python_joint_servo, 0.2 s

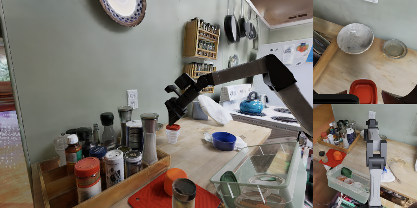R joints 25 128 111 -29 1 1, 516 243 109, 63 27 -73, 40 -92 0, 74. Camera 60 764 336, 74 -65 -19, -66 -75 1
arm.servo_j([0.445, 2.231, 1.929, -0.506, 0.024, 0.020])
arm.gripper.move(0.074)

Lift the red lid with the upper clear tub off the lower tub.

arm.servo_j([0.450, 2.234, 1.925, -0.506, 0.013, 0.015])
